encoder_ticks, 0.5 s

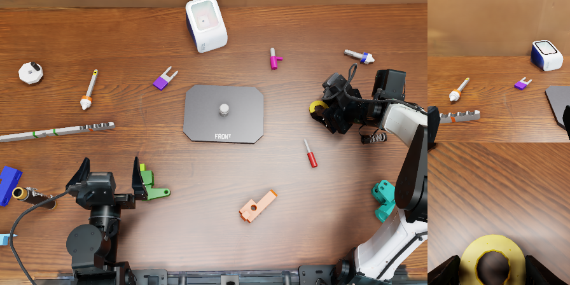R joints -15 116 65 -18 -37 -53, 424 -250 17, 43 51 -74, 72 -69 -6, 51. L joints 4 1 2 -6 4 0, 244 248 178, 100 -1 -9, -1 -100 -1, 98. Camera 49 44 896, 31 -1 -95, -2 -100 0
1881,3373,2782,1841,1623,1441,51,2093,2064,2068,1983,2094,2048,98

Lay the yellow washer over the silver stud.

2014,3337,2820,1841,1619,1476,11,2093,2064,2068,1983,2094,2048,98
